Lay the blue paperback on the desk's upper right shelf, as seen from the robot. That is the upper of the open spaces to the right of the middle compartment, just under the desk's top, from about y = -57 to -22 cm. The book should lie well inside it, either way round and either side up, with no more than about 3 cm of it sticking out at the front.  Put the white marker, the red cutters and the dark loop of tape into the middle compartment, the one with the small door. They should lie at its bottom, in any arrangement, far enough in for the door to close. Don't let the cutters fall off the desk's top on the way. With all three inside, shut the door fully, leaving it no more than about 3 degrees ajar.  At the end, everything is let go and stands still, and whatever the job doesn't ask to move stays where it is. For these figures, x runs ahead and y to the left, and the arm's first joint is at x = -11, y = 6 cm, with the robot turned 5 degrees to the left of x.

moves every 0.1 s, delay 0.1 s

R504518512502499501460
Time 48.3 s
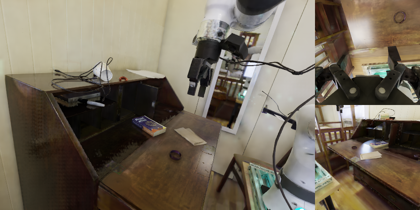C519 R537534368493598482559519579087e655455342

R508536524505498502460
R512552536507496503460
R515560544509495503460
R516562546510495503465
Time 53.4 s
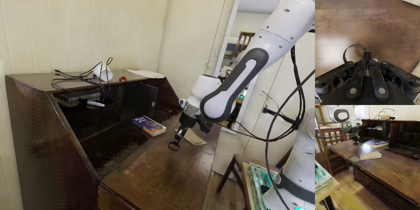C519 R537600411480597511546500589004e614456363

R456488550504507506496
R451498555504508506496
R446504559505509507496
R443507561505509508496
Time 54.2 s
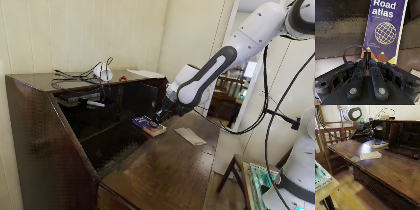C519 R509593443466590525555498583004e600465374

R436513560508507514496
R435516559509507515496
R437518556509506516496
R438518554508506516496
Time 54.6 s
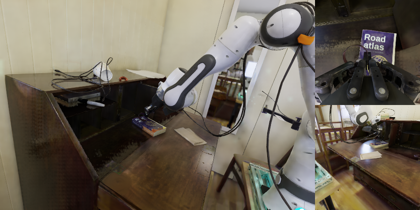C519 R495594457457583535559497581004e591474381

R447517545507505514496
R455514538505504512496
R468510524503503509496
R478506514501503506496
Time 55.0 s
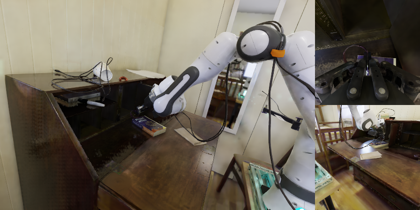C519 R482598471448574543562497579003e582486388

R486504507500502504496
R490502502499502503496
R492502501499502503496
R494502500499502502496
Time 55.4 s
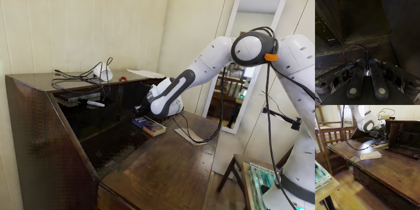C519 R480598472447573544562498578003e581489390

R495503500
R496503500
R497502499
R498501499
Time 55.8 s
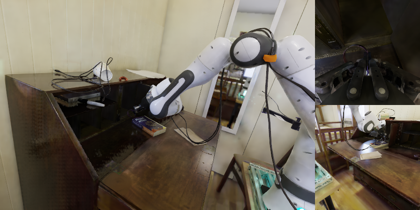C519 R479599472447572544563500577003e580490390

hold
hold
R502499501
R502499501
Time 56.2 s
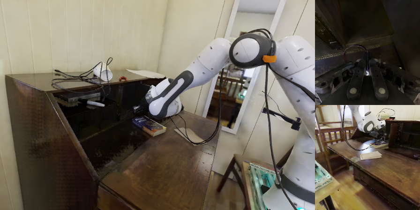C519 R478599472446572544563500577003e580491390

R502499501
hold
hold
hold
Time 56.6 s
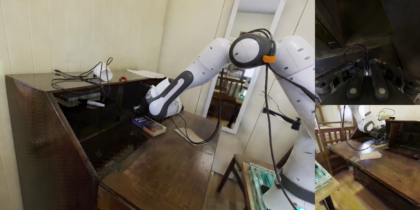C519 R478599473447572544563499577003e579491390

hold
R492502508500499501496
R482505518
R473508527501497502496
R468513532501497502496
R465515534500496501496
R464515534501496500496
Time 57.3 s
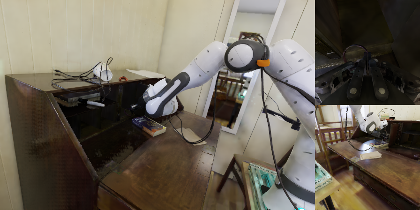C519 R472599478444570545564501577003e578496393

R463513532501496499496
R463512529501496499496
R470517522501496499496
R478522518501496499496
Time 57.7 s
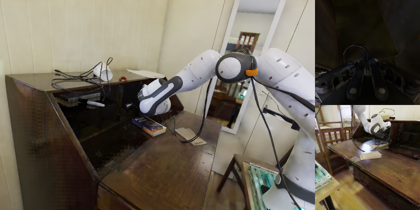C519 R462601486443569545563501578003e575507397

R486519513501497498496
R492515509500497498496
R495508507500497498514
R497506505500497497513
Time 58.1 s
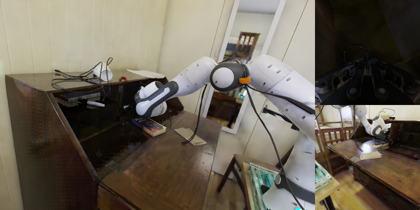C519 R459605488442568545563501578004e573514398

R499506504500497497512
R500505504500497497500
R500504504500498498500
R500502503
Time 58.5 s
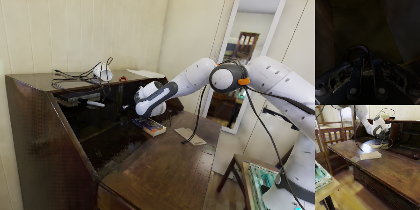C519 R459606489443569544561500579017e573515399

hold
hold
R499500498
hold
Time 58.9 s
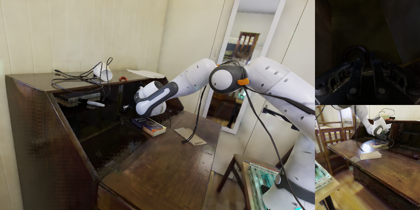C519 R459606490443570544561500579017e574516399

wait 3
R504490498
R508479496
R519477488
R532478479
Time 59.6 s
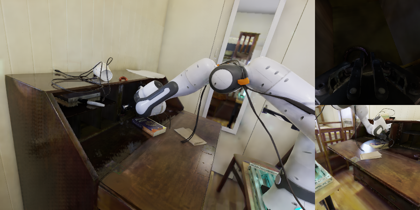C519 R459605489443569544561500579017e574515399

R544482469
R553484461498500498500
R558483452498498497500
R560479446497497496500
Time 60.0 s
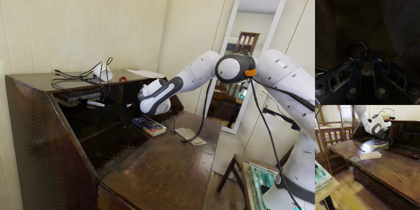C519 R467601484443570543561500580017e578503398

R551472439499491500525
R541467434501485503525
R529465434503480507521
R523467438504478509513
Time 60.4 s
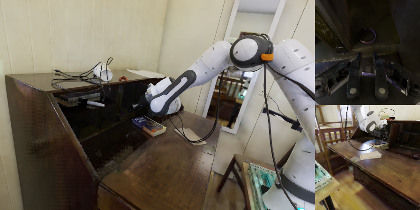C519 R474594468436569535550502587036e588491400

R516469442505478510500
R511471443506478511500
R500472442505478513500
R490473440505478514500
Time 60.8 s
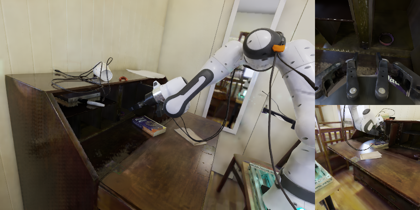C519 R475586456425561524531501595041e600487407

R474476442503480515500
R461480444502483516500
R451484450501486516500
R445486456501488516500
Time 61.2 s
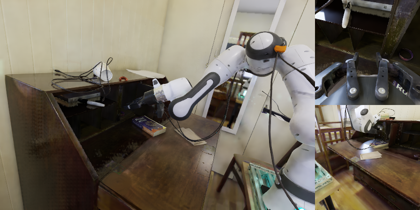C519 R466578438414550508509500600041e604492413

R451489467500492514500
R458492475500494512500
R473496484500497509500e489529509
R485498490500498506500e495520507
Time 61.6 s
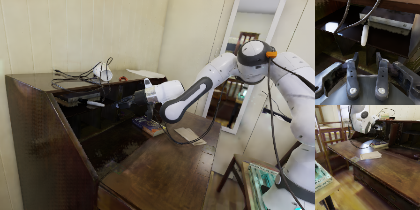C519 R455575430409542502502500600041e601499415

R493499494499499504500
R498500497499500503500
R500501497
R500501495
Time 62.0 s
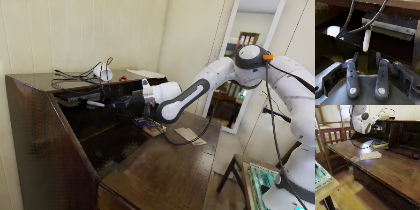C519 R452574430408539500500499600041e600504417

R500501494
R500500495
R501500496
R501500497
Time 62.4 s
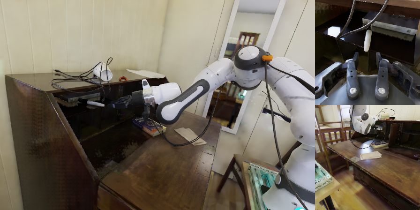C519 R452574429407537500500500600041e600505417

R501500497
R502501498
R502501498
R502500500
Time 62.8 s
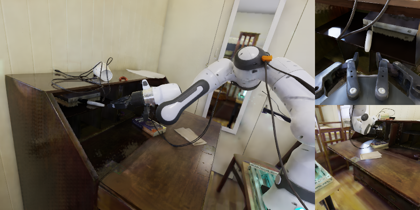C519 R451575428407537500500500600041e600505417

hold
hold
hold
hold
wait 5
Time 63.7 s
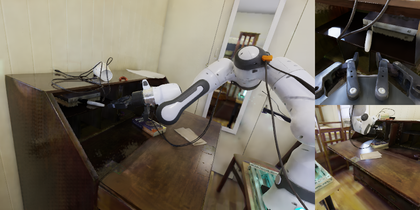C519 R452574429407537500500500600041e600505417

R501501499
R501501499
R500501499
hold
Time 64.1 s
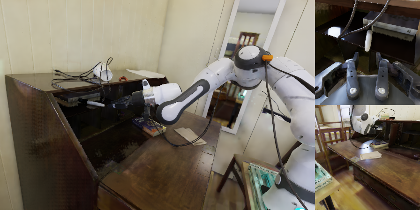C519 R452574428407537500500500600041e599504417

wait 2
R493501500
R486501501
R478501501
R472501502
R468503504
R467505506
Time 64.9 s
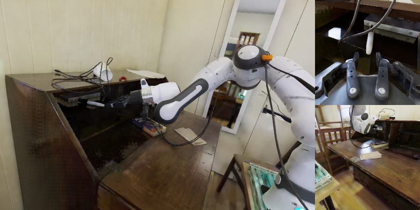C519 R449574427407538500500499600041e598505416

R469509507
R471511508
R478511508
R483510508
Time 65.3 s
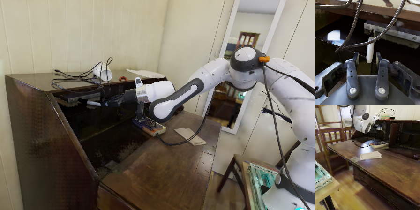C519 R443573427407538500500499600041e594507415

R487509507
R490508507
R491507506500501500460
R491507505500500500460
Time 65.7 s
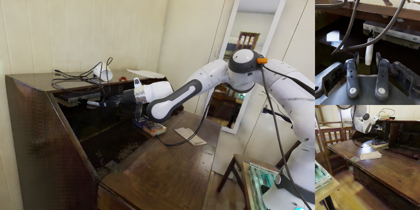C519 R441574428407538500500500600037e593509415

R492506504500500500462
R494505503500500500471
R496502502500500501480
R499501500500500500484
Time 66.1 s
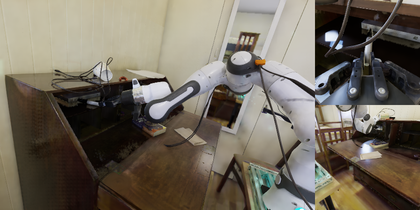C519 R439576429407538501501500600015e592511415

R500501499500499500484
R502501498500499500484
R502501498
R503501499
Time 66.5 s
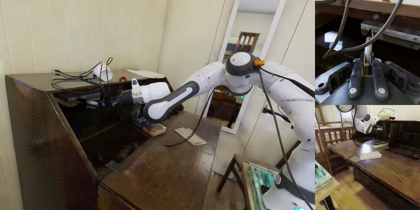C519 R439576429407537501501500600015e592512415

R503501499
R503501499
R503501499
R502501499
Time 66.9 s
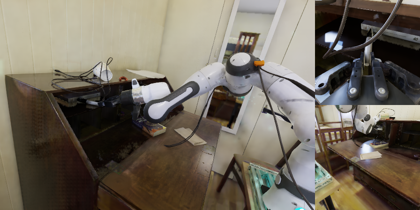C519 R439576429407537500500500600015e592513416

R502501499
R502501499
R502501499
R513499498
R523496498
R540493496
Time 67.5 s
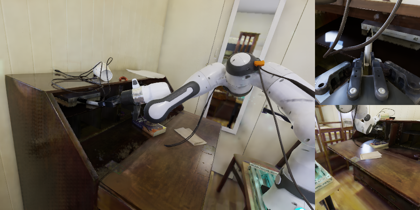C519 R439576429407537500500501600015e593512416

R554490494
R567487492501502496490
R575483490501504493490
R581480491500509488490
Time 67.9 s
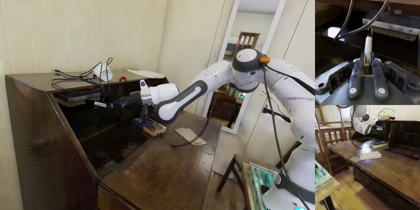C519 R451576429408538499499501600015e600505417

R586477495499513483490
R581483509498518480490e527402434
R576490523498522478490
R565501539497525478490
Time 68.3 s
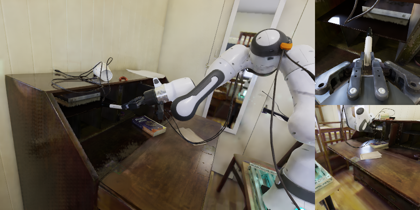C519 R474574428416553507509503600015e608484408

R554507548496527480490
R543508553496527482490
R533507554496527484490
R520506557497528489490
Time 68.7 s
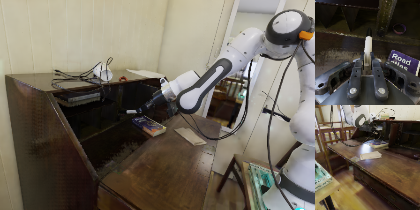C519 R490584443434572521533502595015e606473395

R508504560499530494490
R488503562503530501490
R472504561506529507490
R459506558508527511490
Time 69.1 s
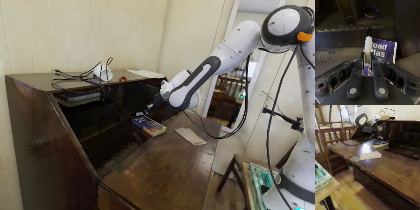C519 R495590459449577538557498582015e594475385

R452508559510525514490
R454506553511521514490
R458502546511517513490
R467494533509512511490
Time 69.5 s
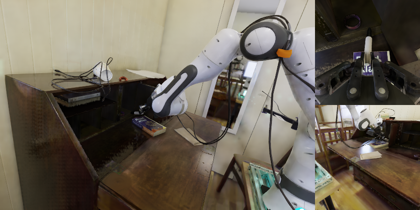C519 R488596470453573550572498570015e580484380

R474487523508507510490
R479481515506505509490
R484479512505504508490
R486478510504504507490
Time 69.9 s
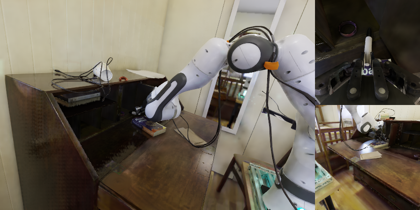C519 R484599475454569555575498566015e573492379

R486479507504503507490
R488483504503502506490
R492491502502501504490
R497497501
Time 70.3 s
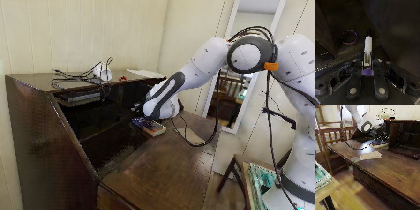C519 R481593477451565559577500564015e572492379

hold
hold
hold
hold
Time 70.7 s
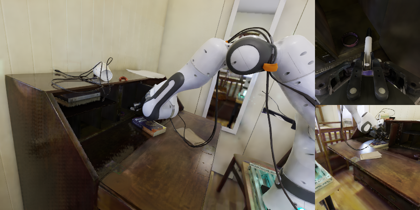C519 R481594477451564559577500563015e572493379

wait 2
R490502510501500500490
R480505520
R471509530502500501490
R465514535
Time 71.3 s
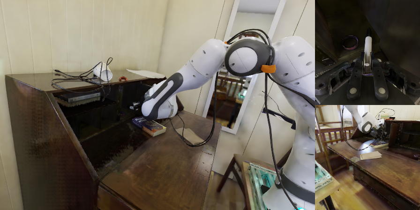C519 R477593480451563560577500563015e570497380

R463515535
R462514535500500500490
R462511533
R462510531
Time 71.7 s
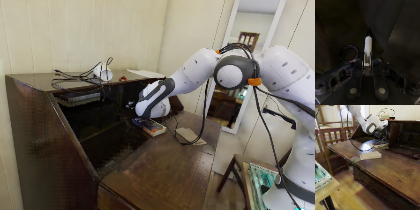C519 R470595488451562561578500563015e567506382

R468515524
R475522518
R483527512
R489530508
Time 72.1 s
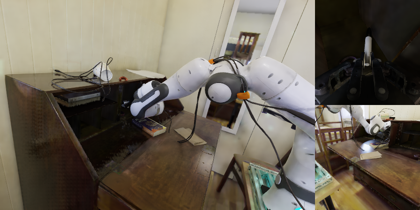C519 R461600494450561561577500563015e564518384

R494522507
R496513507
R498509505499500499514
R500508504498500499511
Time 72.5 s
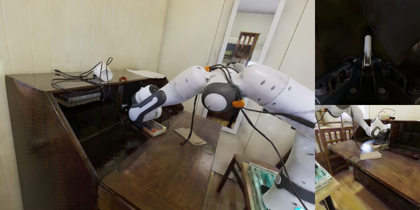C519 R460603495449560562577500564015e563524385

R501507503498501499511
R501506504
R501504503
R500502503
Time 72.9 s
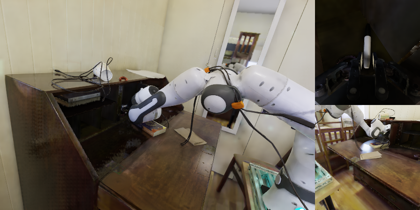C519 R460605495450561561578500563026e563525386

hold
hold
hold
hold
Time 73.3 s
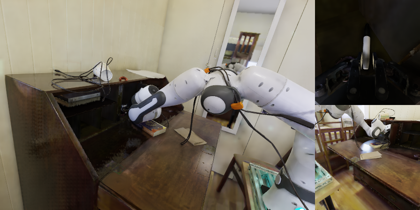C519 R460605496450562561578500563026e563525386

hold
R507491495
R512482491
R524481482
R535481473
R545484461499499498500
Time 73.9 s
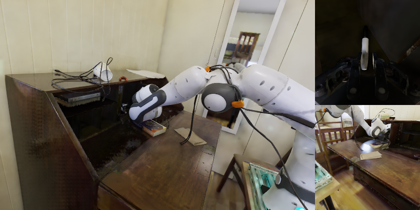C519 R462602496450561562579502562026e564521385

R551486452498498496500
R555481444497497495500
R558476438496496494500
R549458438496494493500
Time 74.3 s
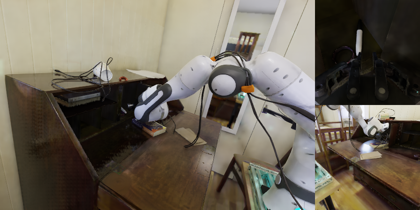C519 R472600490452562562580502560026e566509383

R539442439496492493500
R526426444496493494500
R520421449496495494500
R516422456497501494500
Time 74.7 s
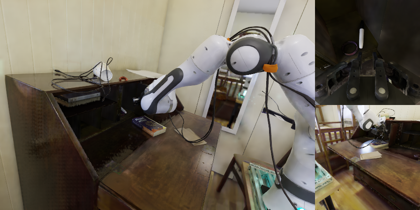C519 R478584480452564560579502562026e572491376

R515447464497502496500
R511450468498506497500
R510451474498510498500
R508441480499514499500
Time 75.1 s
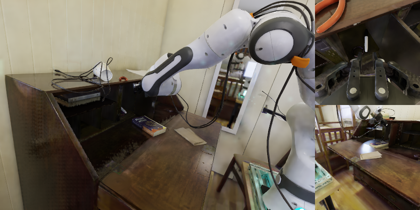C519 R478563472455566560580500560026e576480359

R499435485501517500500
R491436490502519500500
R473457505505519499500
R459478519508519497500
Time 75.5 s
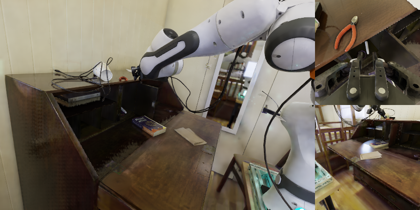C519 R476541466463567564588503547026e575481343

R460500528509516496500
R465514533509514495500
R481517530508509496500
R493512525506506496500
